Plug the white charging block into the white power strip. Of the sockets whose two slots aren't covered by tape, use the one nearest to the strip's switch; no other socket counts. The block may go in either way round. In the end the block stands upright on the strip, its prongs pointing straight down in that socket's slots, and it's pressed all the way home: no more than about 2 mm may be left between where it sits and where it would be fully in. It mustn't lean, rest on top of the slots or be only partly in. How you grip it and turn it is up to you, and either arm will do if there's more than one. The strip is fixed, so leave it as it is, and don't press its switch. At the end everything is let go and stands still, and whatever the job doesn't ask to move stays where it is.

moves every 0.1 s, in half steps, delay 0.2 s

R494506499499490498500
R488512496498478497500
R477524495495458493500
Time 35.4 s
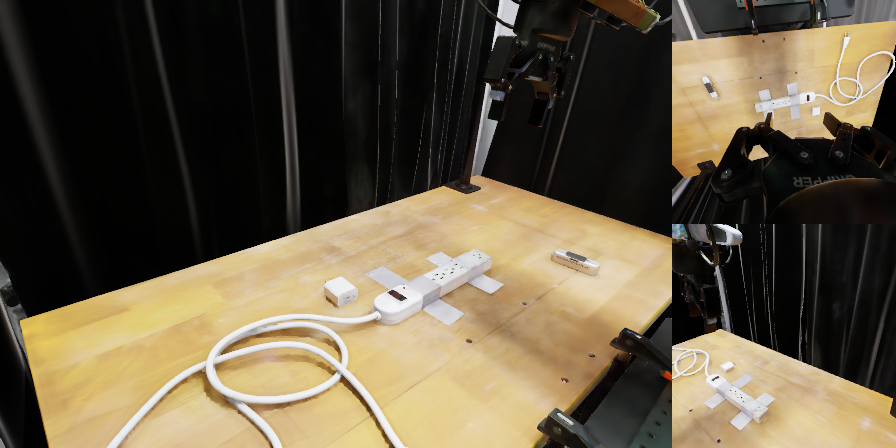C526 R565533403488599489415484450087e627431310

R467532494493442490500
R458538496490428485495
R454540498490420482495
R451542500491416480494
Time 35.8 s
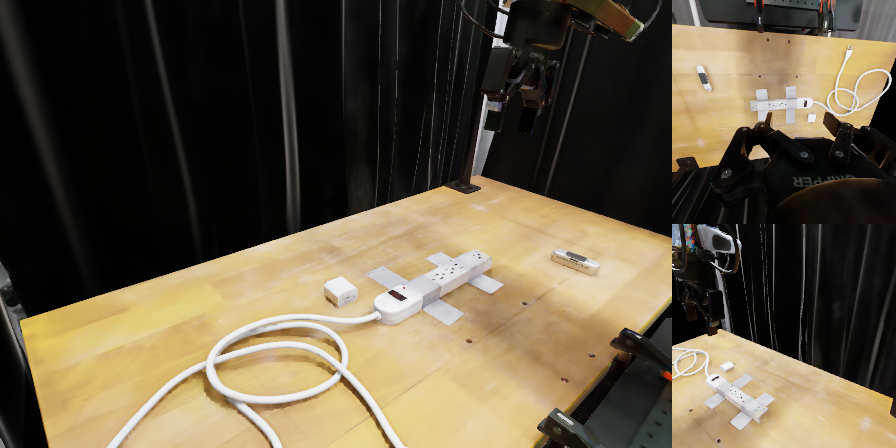C526 R562537401492599486426485435087e624431313

R451542503492416479500
R451542503495414479500
R451540503495414479500
R453538503497414478500
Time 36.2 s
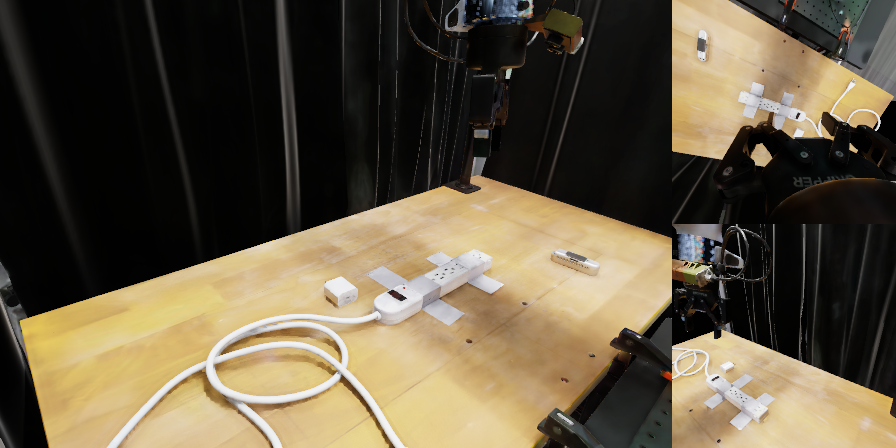C526 R556543400505598483451487414081e617431320

R455538502499414478500
R453536503501414480495
R452538502503414480495
R449538504505416482495
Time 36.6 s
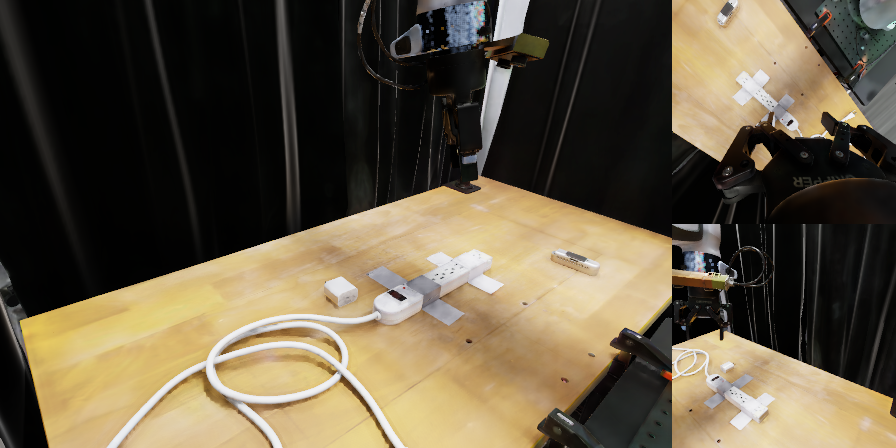C526 R548551399523597489496490401081e607434327

R446540506507416483500
R444542508510414486500
R444542508511414488500
R446544504512414489500
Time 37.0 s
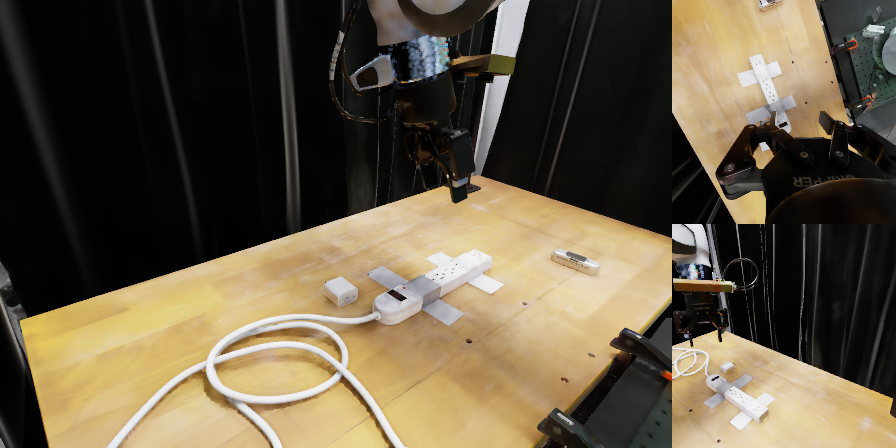C526 R542556398533594502531491405075e602435329

R450546499514414488500
R453546496515414490495
R452546495514414492495
R454546493515416494495
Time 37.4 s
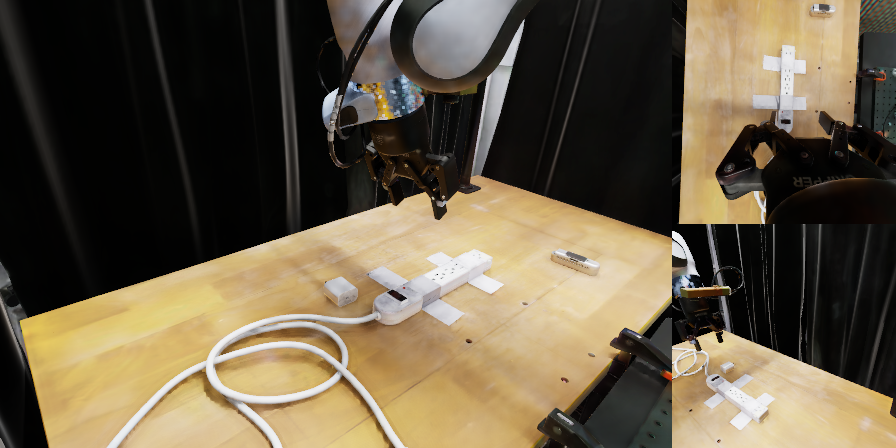C526 R533564398533591525571494430074e596437330

R454544493514416495500
R454546493515416497500
R454546493516416498500
R455548495516416501500
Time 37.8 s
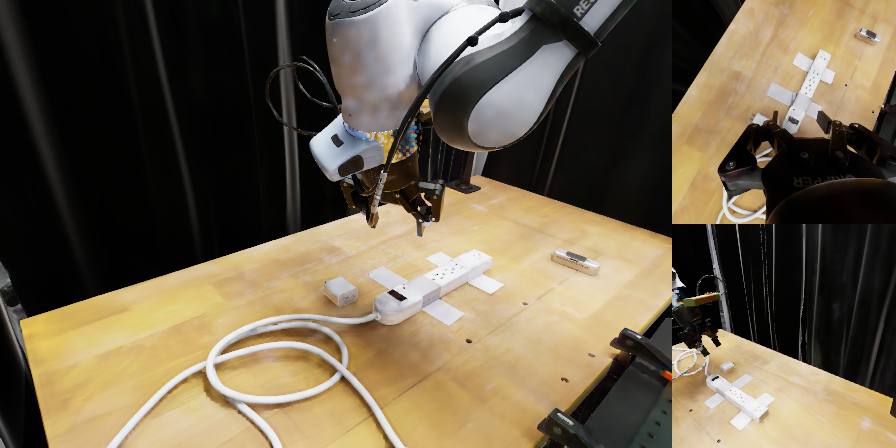C526 R526571398523587543591496460069e594438330

R457550494514418502500
R457552494513420505495
R458554496515422507495
R459554497511426509495
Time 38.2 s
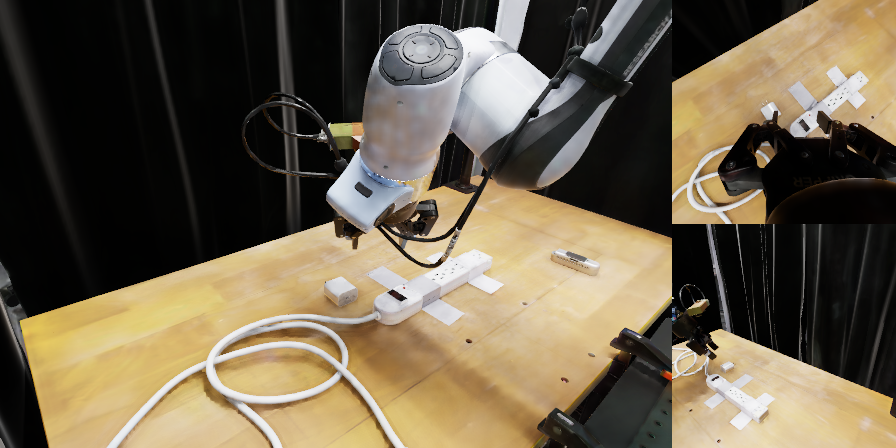C526 R519578398501583556600497504069e591440332

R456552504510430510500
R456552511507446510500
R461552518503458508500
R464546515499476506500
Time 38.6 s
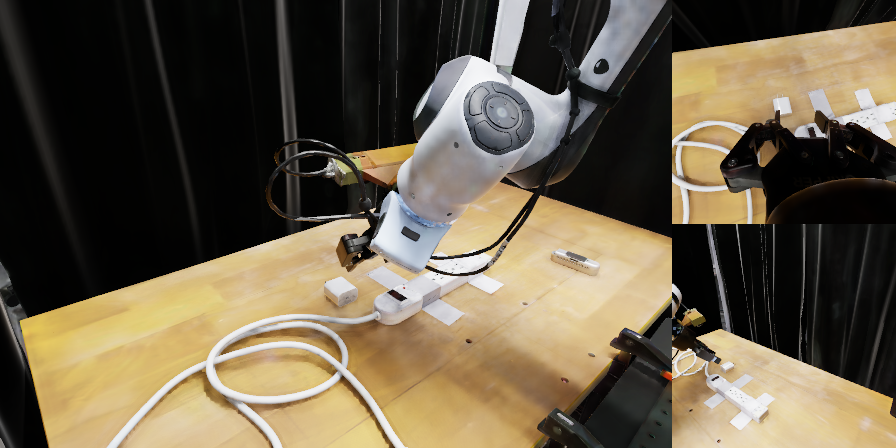C526 R514586397473577558589497546062e587444337

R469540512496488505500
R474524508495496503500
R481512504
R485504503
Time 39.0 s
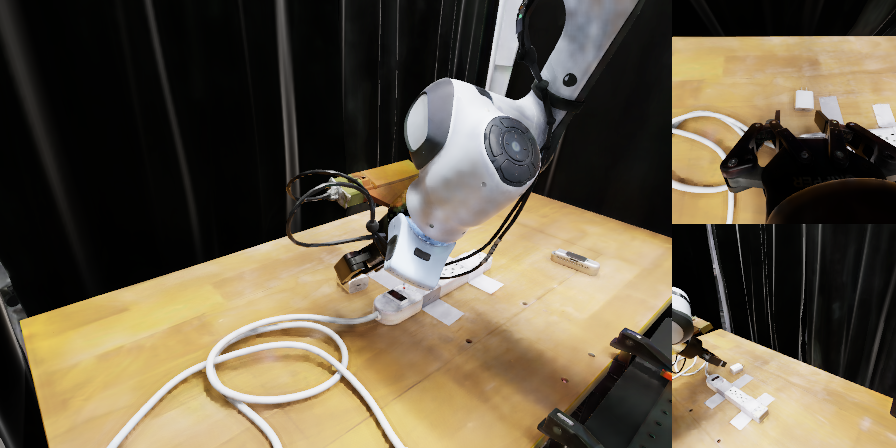C526 R511592399464575555582498557062e583448342

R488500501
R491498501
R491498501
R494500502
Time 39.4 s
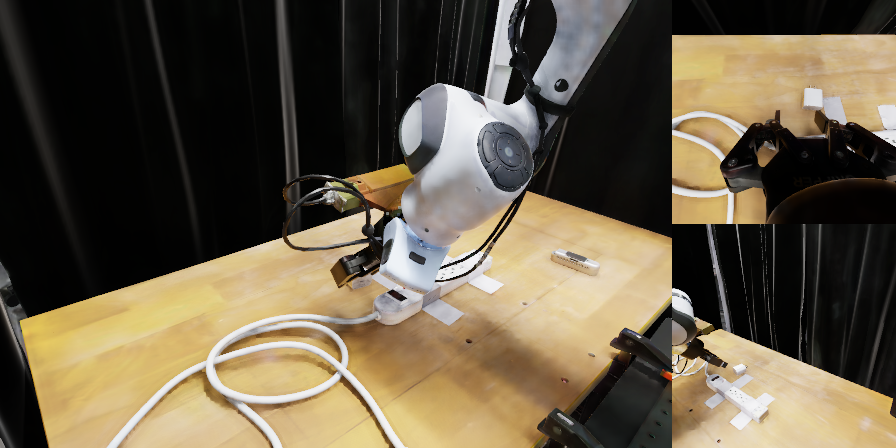C526 R510593400463575554582498558062e582449343

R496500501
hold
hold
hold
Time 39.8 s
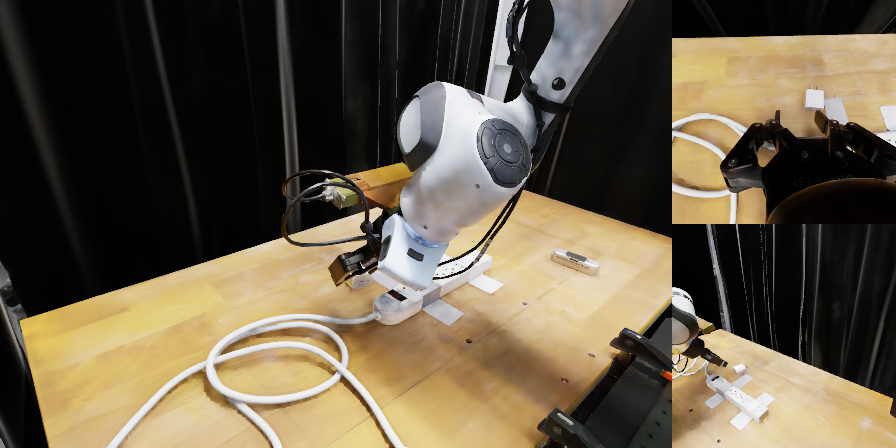C526 R509593400463576554582500558062e582449344

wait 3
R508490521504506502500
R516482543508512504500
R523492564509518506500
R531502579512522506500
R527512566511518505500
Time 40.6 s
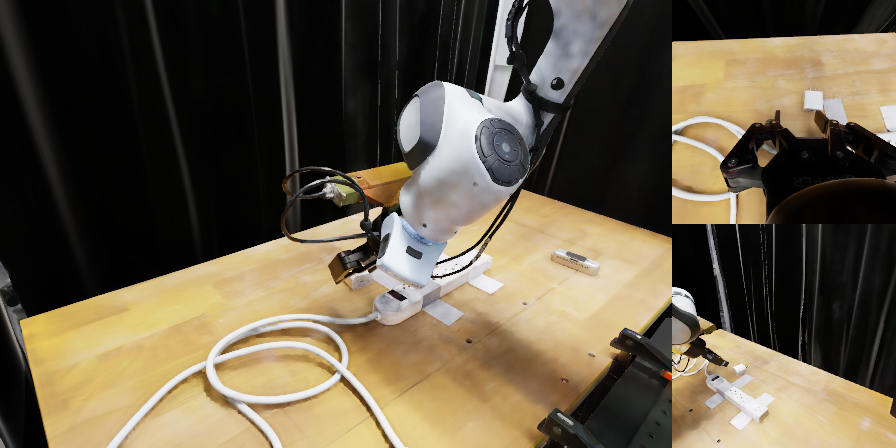C526 R509593402463575555583501556062e582450345

R520518549510514503500
R510516527508508501500
R504508517507504500500
R500502510506502501500
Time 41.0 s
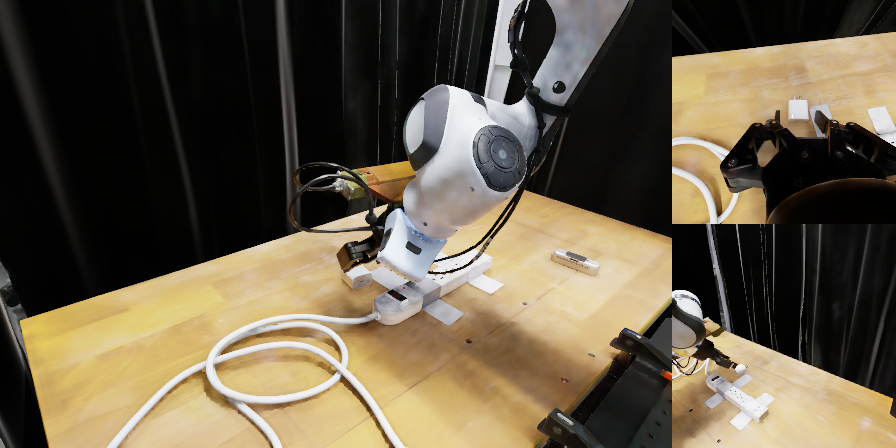C526 R513593410466573559587501549062e583451347

R500498510506502501500
R500496510506502501500
R501496509506502501500
R502498506
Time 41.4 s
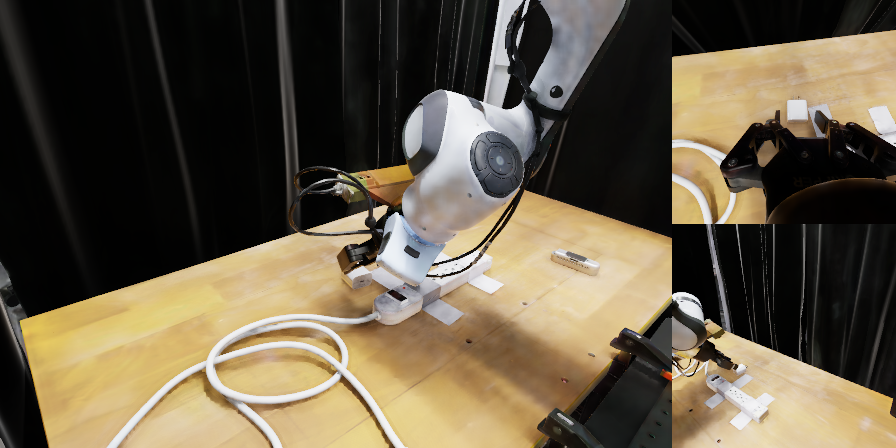C526 R513595411466572560588501548062e582452348

hold
hold
hold
hold
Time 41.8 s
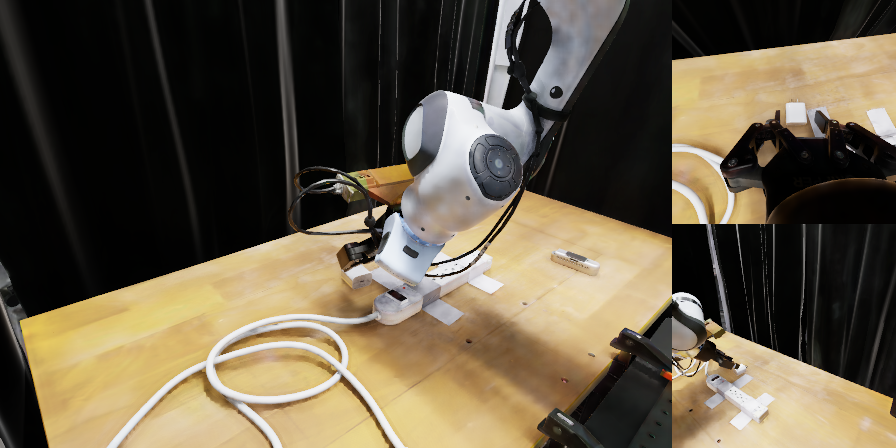C526 R513595413467571562588500547062e582452348

hold
hold
hold
hold
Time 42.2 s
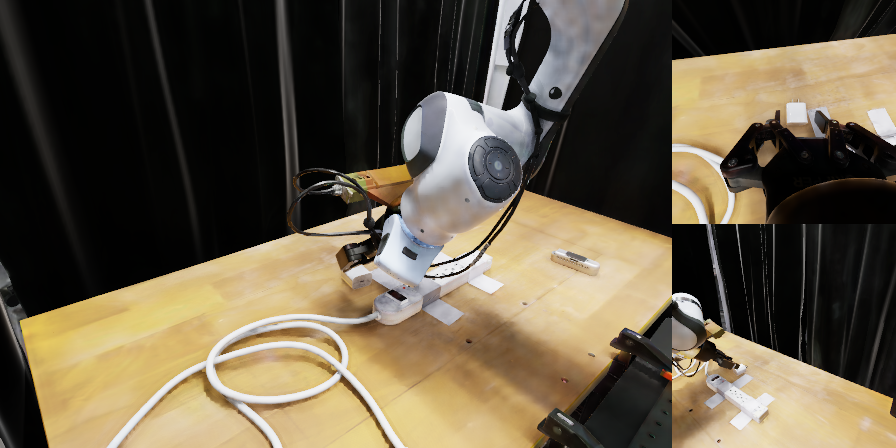C526 R513595413466571562588500547062e582452348

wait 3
R498504501
R498510504
R496520508
R494532512
R492542516
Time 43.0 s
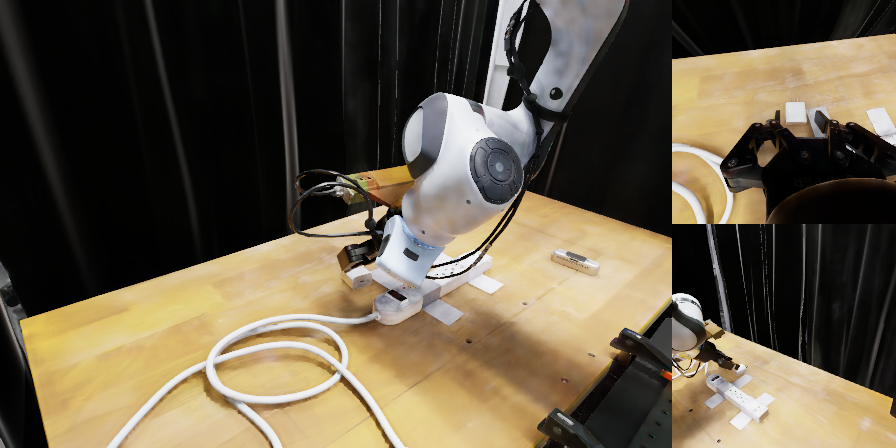C526 R514595413467571562588500547062e581452348

R487546519
R483544522
R481540521
R482532520
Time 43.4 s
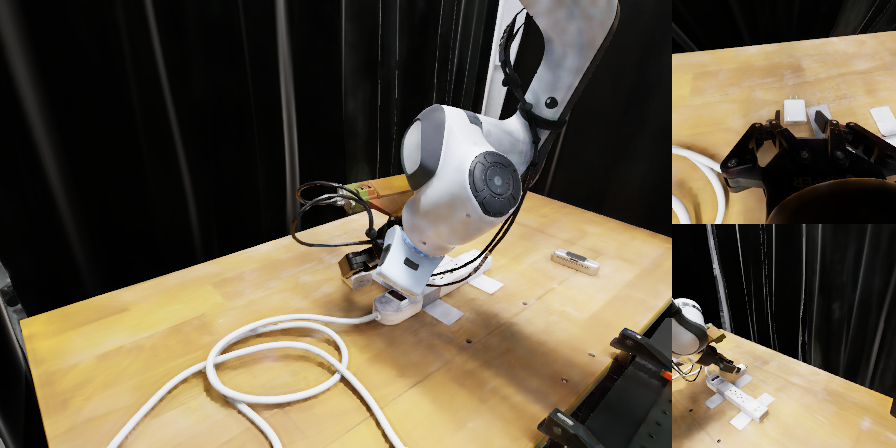C526 R514599414467570563588499547062e580454349

R484524516
R488516514498500501493
R489512512498500501493
R491510511498500501495
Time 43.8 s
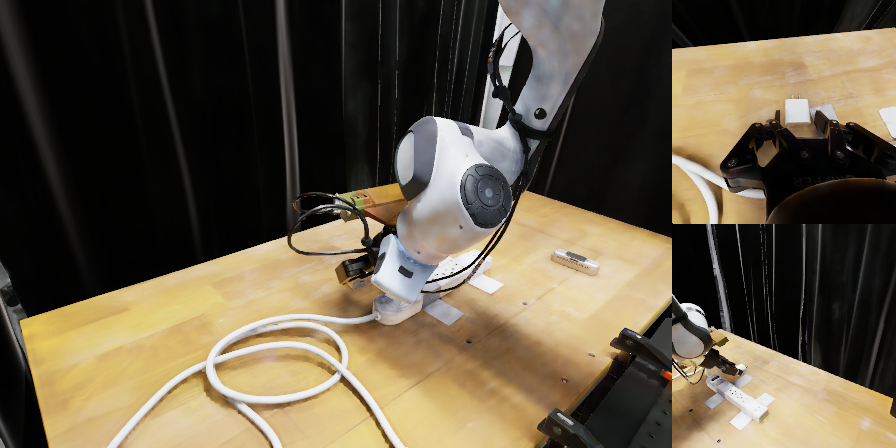C526 R513602415467570563588499547061e578457351

R490508510
R491508509
R493508507
R495508503
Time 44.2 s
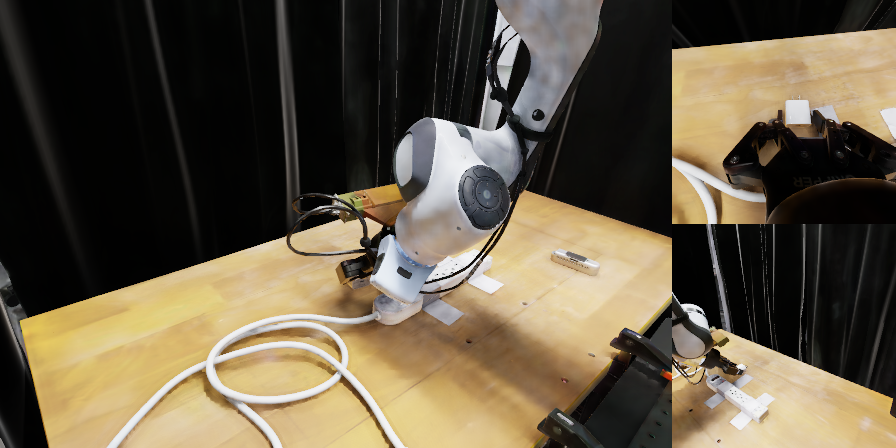C526 R512603416467570563588499547055e577458352

R496506501
hold
hold
R500498497499498498460
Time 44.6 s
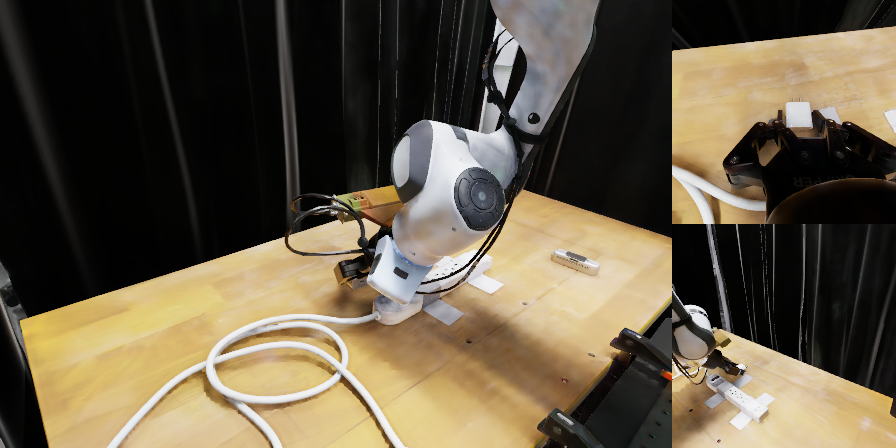C526 R512604417467570563588500547055e577459353

R502498496499498498460
R503498498499498498460
R503498498499498498460
R503498498499500498460
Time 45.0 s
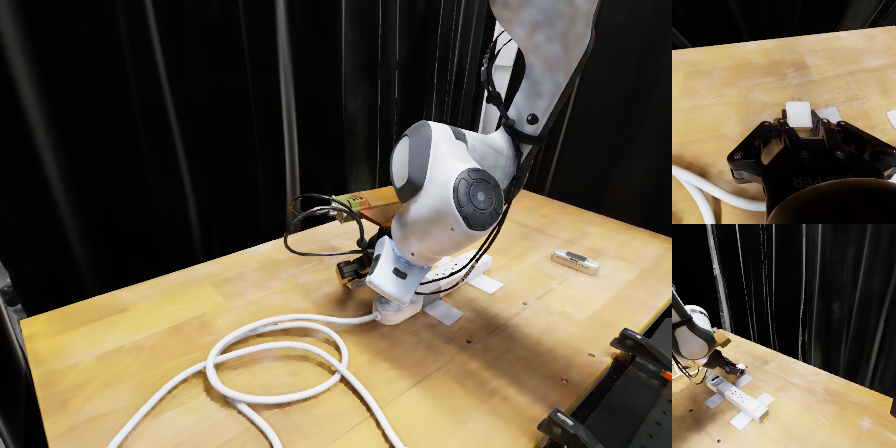C526 R511604416466570563588500547042e577459353

R503498498499500498460
R503498498499500498460
R503498498
R503498498
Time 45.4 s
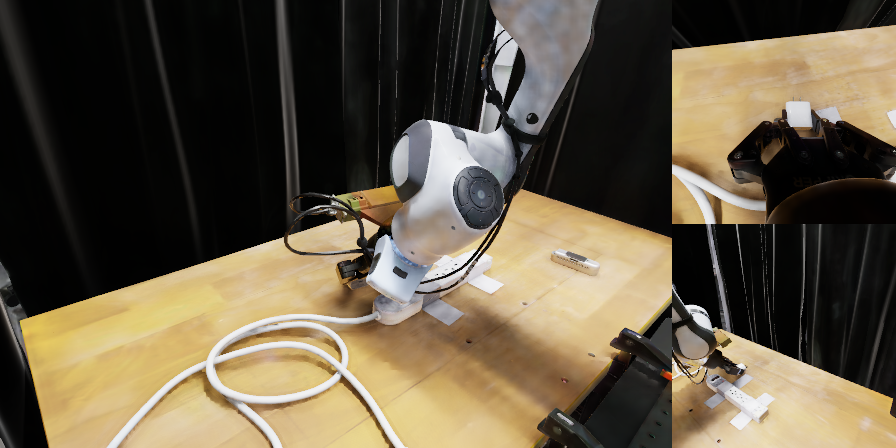C526 R511604416466571562588501547042e577459353

hold
hold
hold
hold
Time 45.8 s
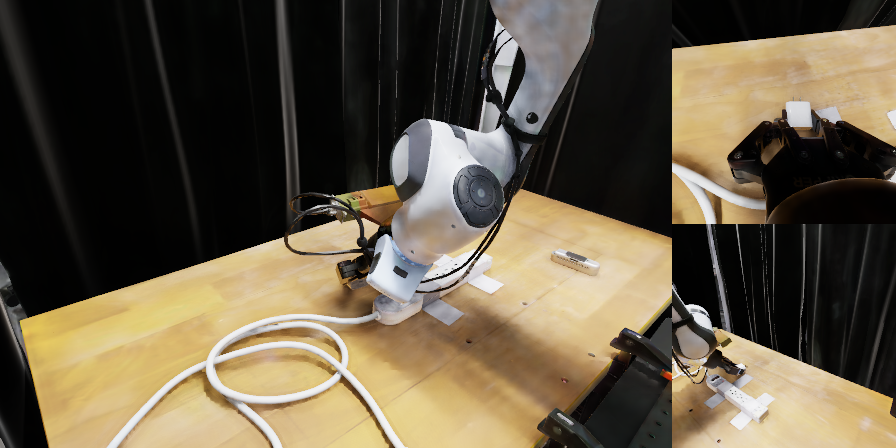C526 R511604416466571562588500548042e577459353

hold
hold
hold
hold
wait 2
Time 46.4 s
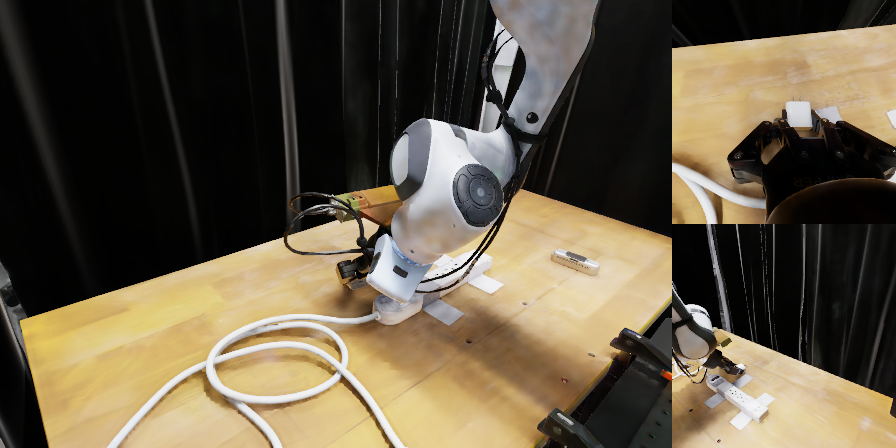C526 R511604416466571562588500548042e577459353

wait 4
R500480500
R498464501499504498490
R497448500484516492490
R500446497475524488490
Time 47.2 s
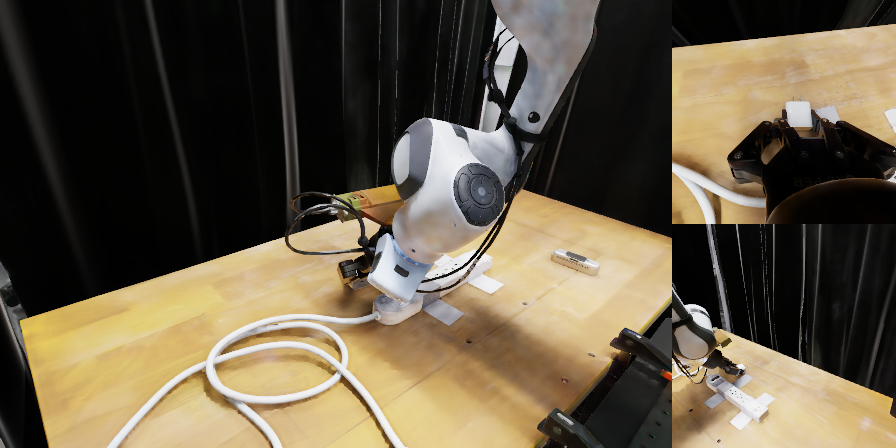C526 R512604416467572562588500547042e578458353

R492448499474522491490
R486454500475522493490
R488462504475520493490
R494468502474522491490
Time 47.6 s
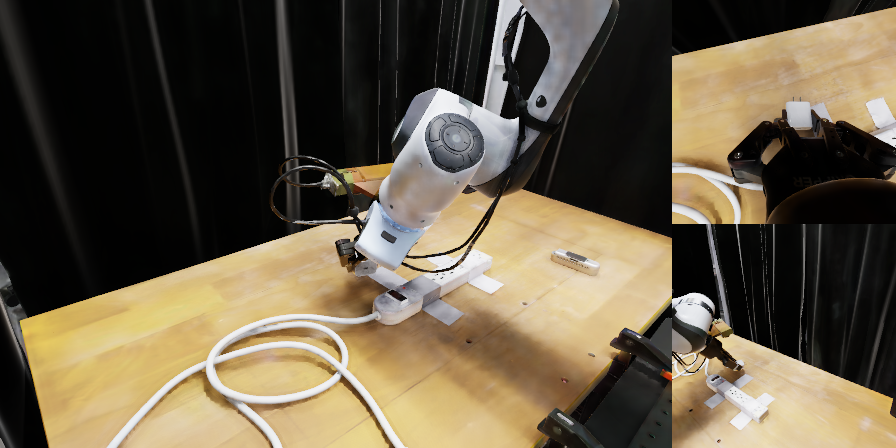C526 R513596416479580556594500535042e579454349

R505470497471522491490
R514466492467526491490
R522470489470524492490
R532462487460530489490
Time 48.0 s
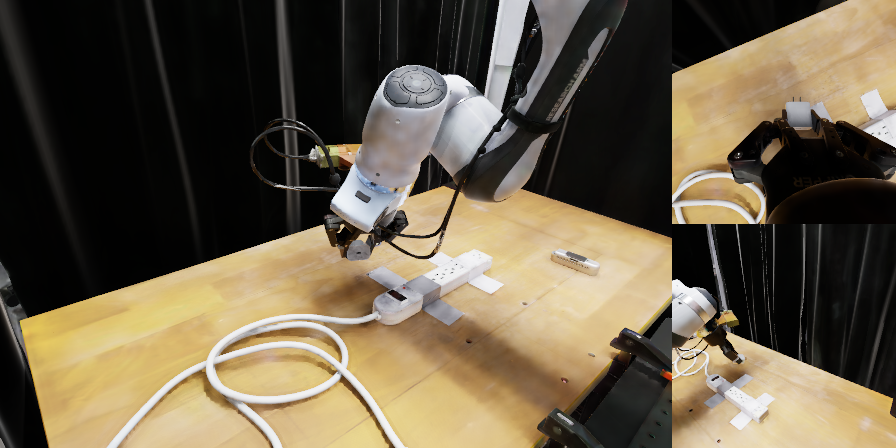C526 R511592417487587548597501524042e581452347

R546460485450538491490
R552456483442546494490
R560460485438548499490
R560466487437548505490
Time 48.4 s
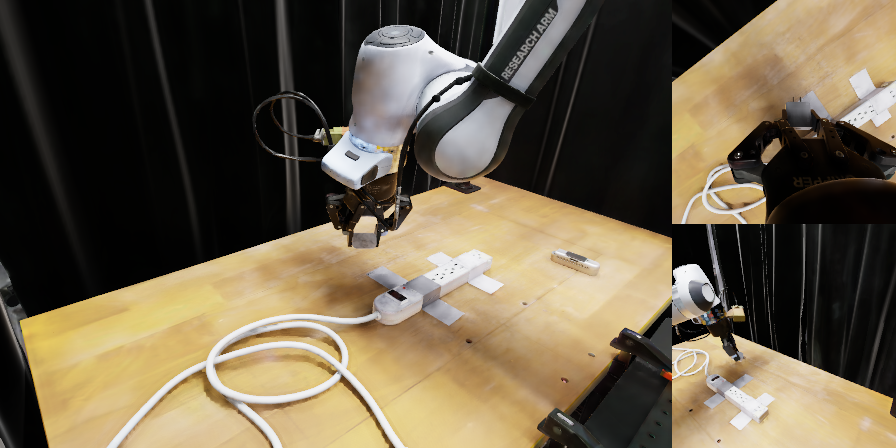C526 R515586416498596528600501503042e589448348

R558480489436548511490
R556490490436550513490
R555496491438550519490
R552496490438550524490
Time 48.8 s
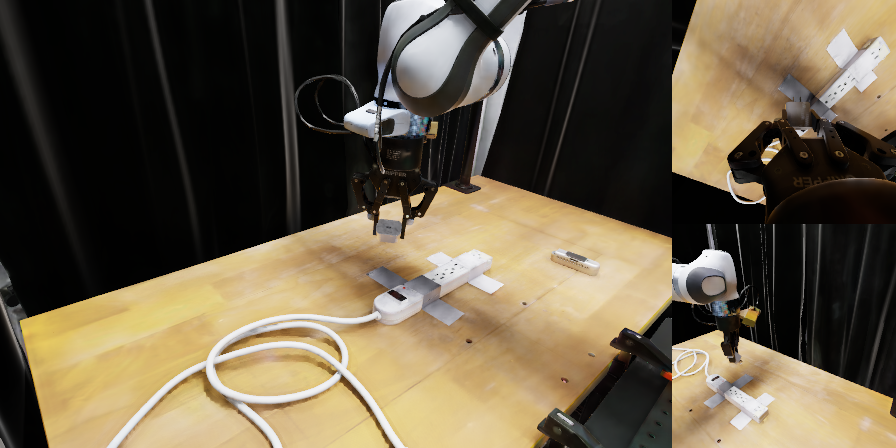C526 R527581413498600497597501476042e598445350

R547498491440550530490
R546500492443550533490
R544502493443550538490
R546506492446550541490
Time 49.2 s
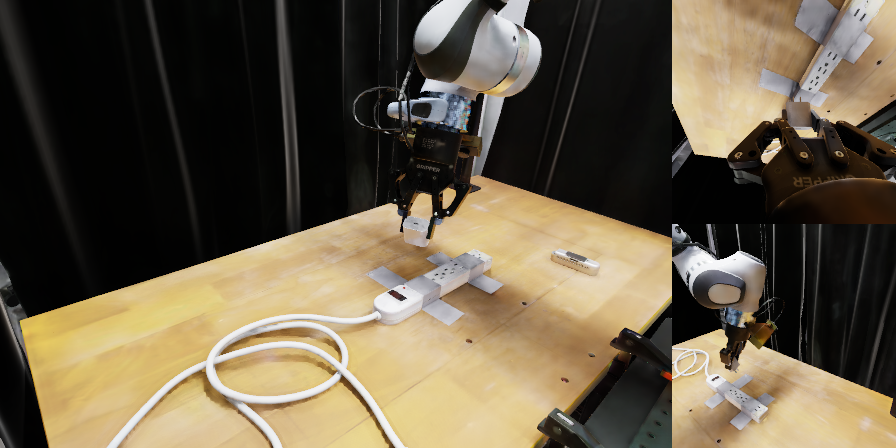C526 R537580412481594471586501449042e606446355

R543514492453544541490
R540522491460538538490
R523532491474524526490
R506536491484512516490
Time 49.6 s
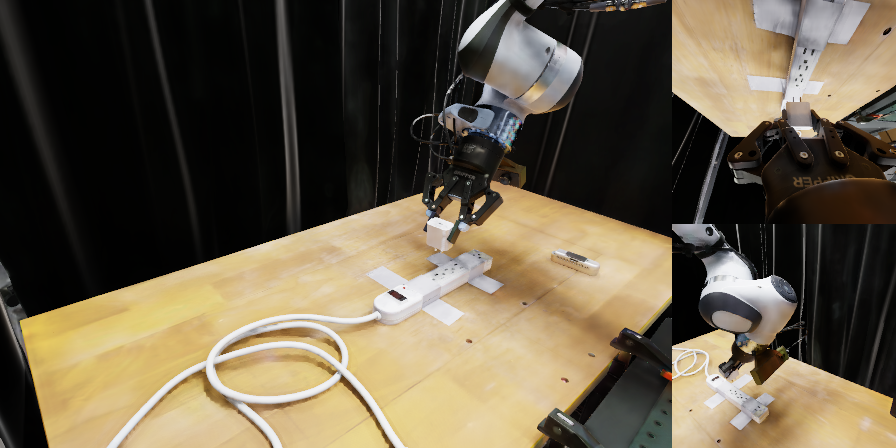C526 R547581411455579458569501428042e615448360

R489528491490502510490
R479520495495498506490
R480510499497498507490
R483506507
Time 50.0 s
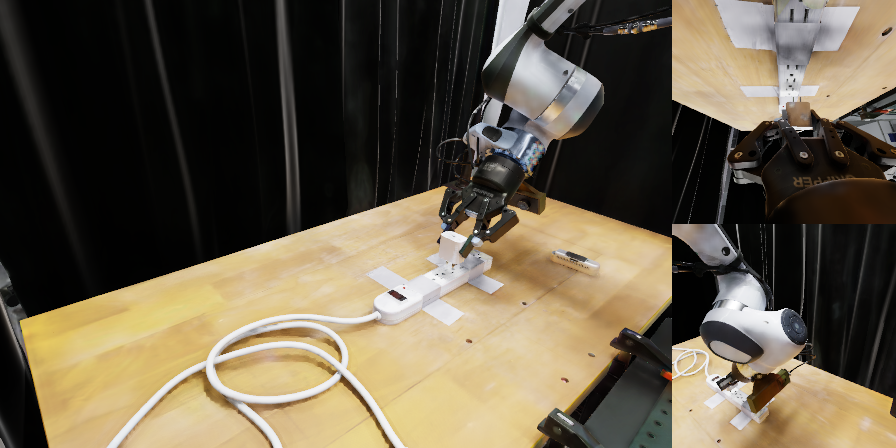C526 R551586410446572456563500422042e619451364

R485504510
R487504509
R487504509
R487504509
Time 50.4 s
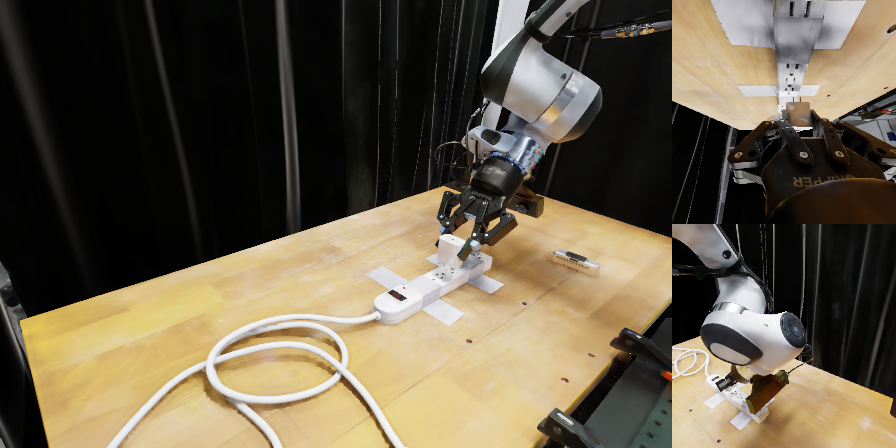C526 R551587409446571455563500423042e619452365

R487504509
R490502510
R494502509
R499500506
hold
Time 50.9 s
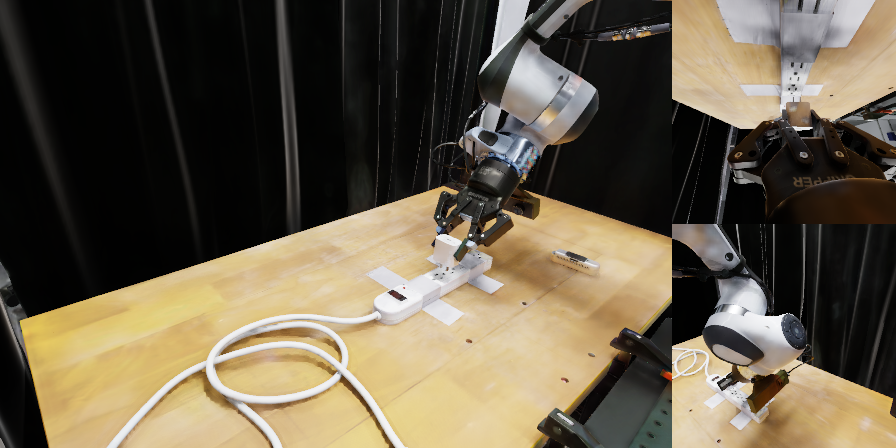C526 R549587410444570455563501423042e620453366

hold
R500498497
R502498496
R502498496
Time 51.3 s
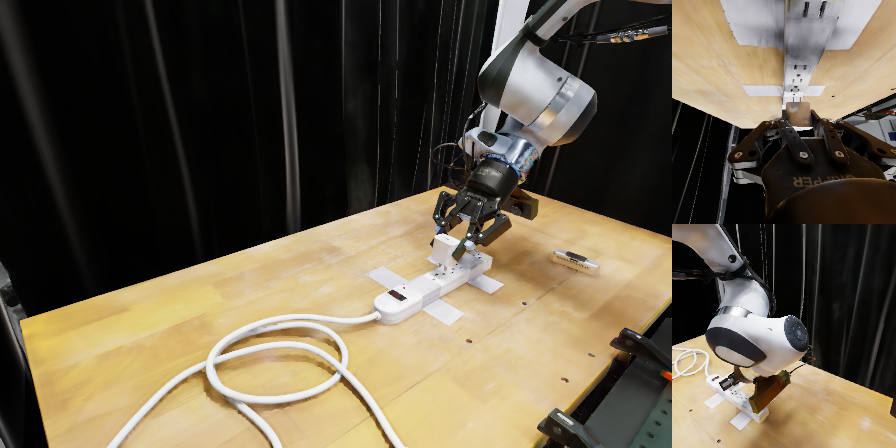C526 R549588411444570455563501422042e620453367

R502498496
R502498496
R502498496
R502498496
R498502497
R493504497
R493508497
R494510499
R497512500
R497514500
R497516500
R498518501
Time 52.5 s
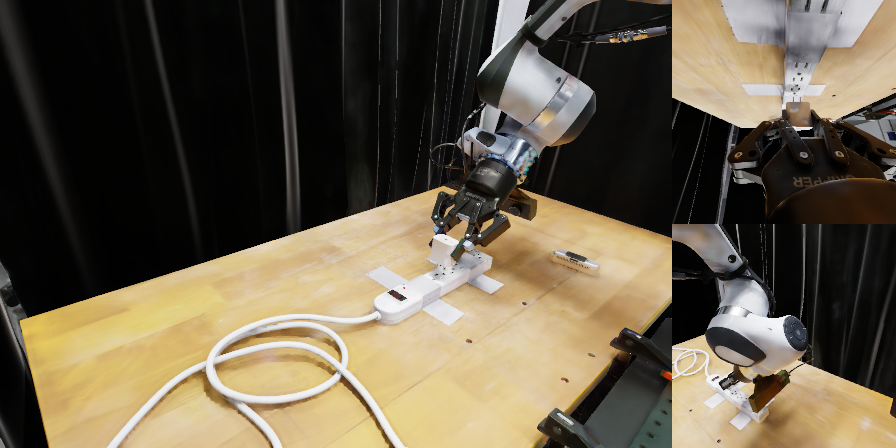C526 R548588410444569455563501423042e620453367

R497518502
R498520504
R499518506
R497516507
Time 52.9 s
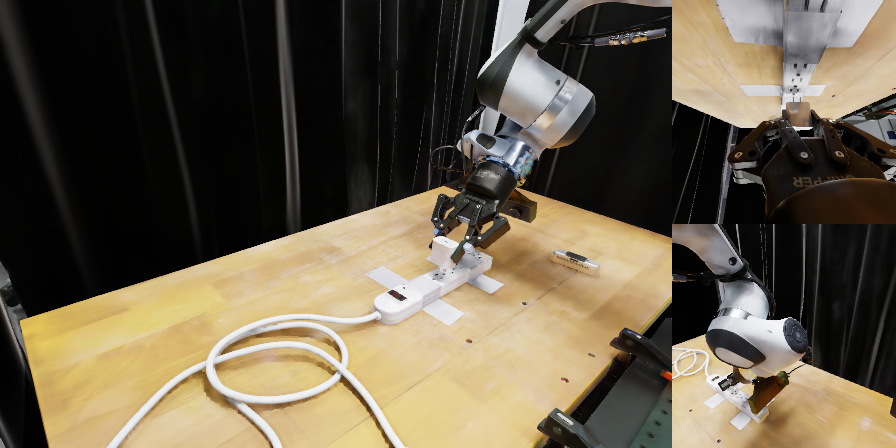C526 R548588410444569454563500423042e620454368

R499514508
R499514508
R497512507
R498510504
